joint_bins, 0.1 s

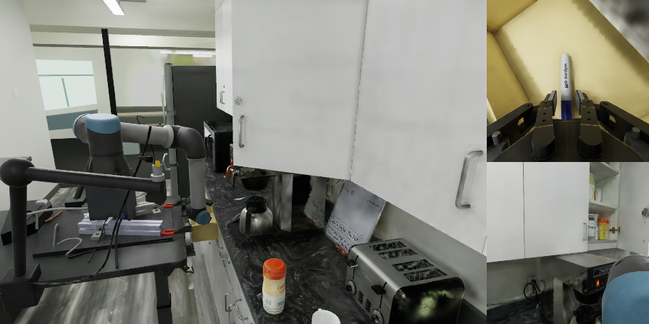R joints -141 13 77 -198 -71 -22, 324 533 -118, 3 44 -90, 90 -40 -17, 30. Camera 396 -1138 756, 11 96 -28, 99 -11 0

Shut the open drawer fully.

128 116 141 136 130 137 89
